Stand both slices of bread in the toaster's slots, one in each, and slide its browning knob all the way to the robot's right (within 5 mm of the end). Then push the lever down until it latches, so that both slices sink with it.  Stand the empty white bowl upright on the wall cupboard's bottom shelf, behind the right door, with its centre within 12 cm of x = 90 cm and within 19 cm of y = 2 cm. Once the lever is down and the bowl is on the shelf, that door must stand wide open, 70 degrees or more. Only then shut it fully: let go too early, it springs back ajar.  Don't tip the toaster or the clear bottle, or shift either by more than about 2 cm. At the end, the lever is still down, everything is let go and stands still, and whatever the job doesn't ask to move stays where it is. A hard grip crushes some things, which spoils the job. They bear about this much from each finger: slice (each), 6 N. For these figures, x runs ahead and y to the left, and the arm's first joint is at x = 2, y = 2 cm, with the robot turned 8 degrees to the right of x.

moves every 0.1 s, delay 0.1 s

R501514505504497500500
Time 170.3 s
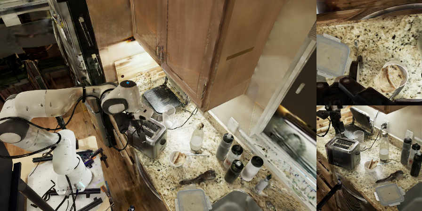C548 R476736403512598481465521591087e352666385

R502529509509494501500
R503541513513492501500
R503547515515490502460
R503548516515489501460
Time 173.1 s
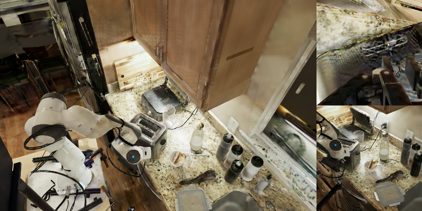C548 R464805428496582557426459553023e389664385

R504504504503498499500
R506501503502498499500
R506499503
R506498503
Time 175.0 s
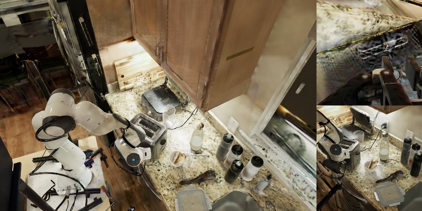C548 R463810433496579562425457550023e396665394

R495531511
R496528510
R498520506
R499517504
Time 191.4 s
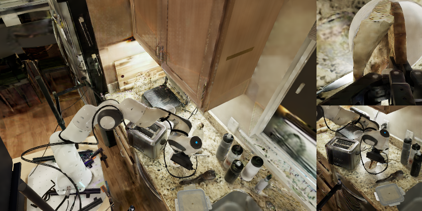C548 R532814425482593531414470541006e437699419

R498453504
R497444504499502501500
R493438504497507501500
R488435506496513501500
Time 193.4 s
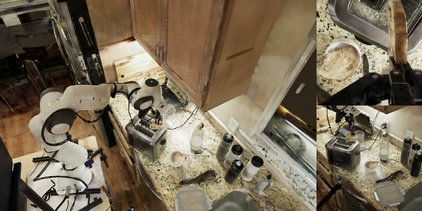C548 R499761452512599501514497599006e391664394

R454496536496533493500
R454496533495534494500
R469494520496524495500
R484493509497514495500
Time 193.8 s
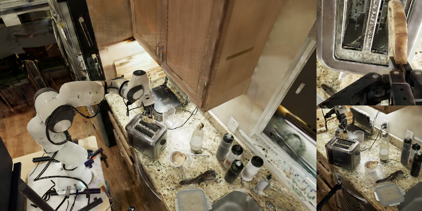C548 R485762465515599492545500589006e388663394

R496493500498506496500
R502493496499503496500
R502493496499502497500
R501493497499501497500
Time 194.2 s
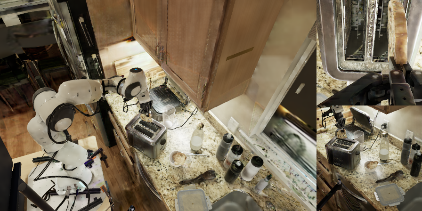C548 R483762467515598490552501585006e387663395

R500494498
R499494499
R498496500
R498498499
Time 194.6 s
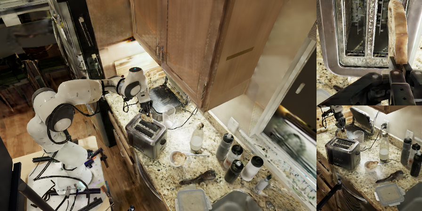C548 R483760466517598489553500585006e387663395

hold
hold
R499502499
R499502500
hold
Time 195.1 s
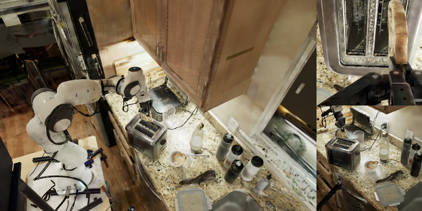C548 R483760466518598489553500585006e386663394

hold
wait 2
R499511501
R499522501
R499534501
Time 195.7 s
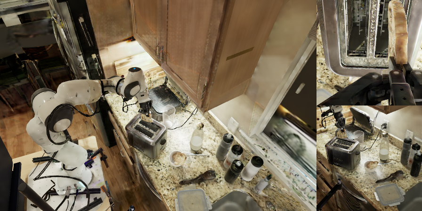C548 R483760465517598488553501585006e386663394

R501542502
R504546503
R506545503
R507537504
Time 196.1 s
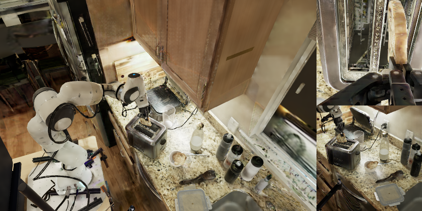C548 R481771465517598489552501585006e387663396

R508531504
R508526504
R508523504
R507521504
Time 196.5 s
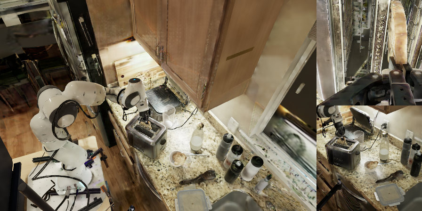C548 R481780465517598488552501585006e389664400

R507516504
R506514504
R506513504
R506513504
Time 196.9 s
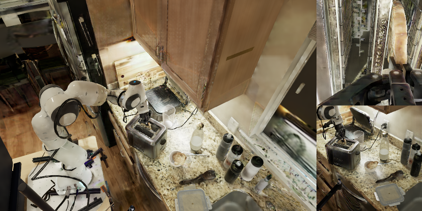C548 R481784465517598488552501585006e390664402

R506514504
R506515504
R506512504
R506510504
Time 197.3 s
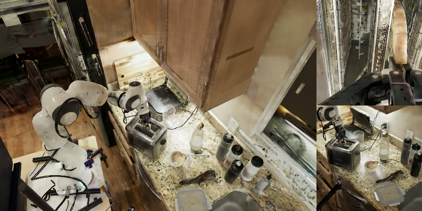C548 R481786465517598488552501585006e391665403

R506507504
R506505504
R506505504
R506505504
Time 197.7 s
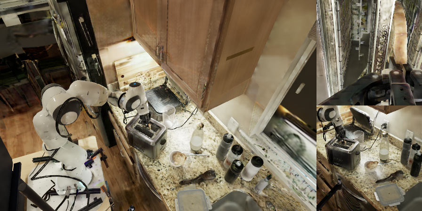C548 R481787465517598488552501585006e391665404

R505505504
R504504503
R503502503
R502499502
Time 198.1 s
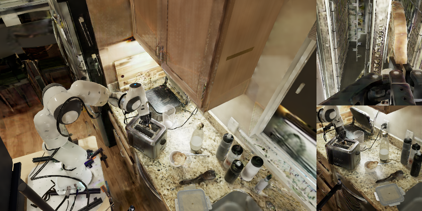C548 R482789465518598489553500585006e392665405

R502498502
R502497501
R501498500
hold
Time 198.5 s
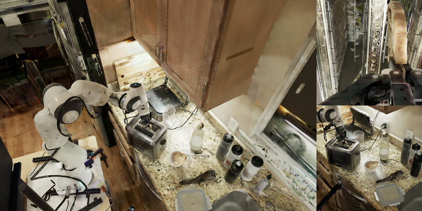C548 R483788466518598489553500585006e392665406

hold
hold
R499500499500500500508
R499500499500500500508
R499500499500500500507
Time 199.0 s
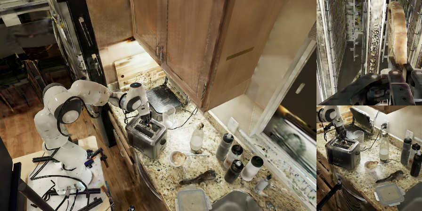C548 R483788466518598489553500585008e392665406

hold
hold
hold
hold
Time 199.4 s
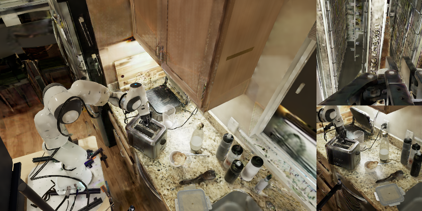C548 R483788466518598489553500585014e392665406

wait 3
R500481499
R500463499
R509455492503494500500
R516454485506489499500
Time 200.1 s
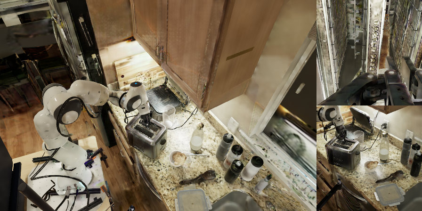C548 R483785466518598489553499585014e392665404

R526468471510481498500
R534483459513476498500
R539496454516472498500
R537503456517472498500
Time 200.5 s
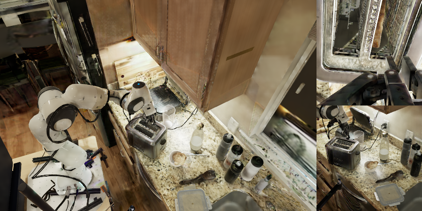C548 R493775459521598502538490592014e390664396

R526503468513478497500
R524502474512478496527
R517501485509482496527
R521503484510481497525
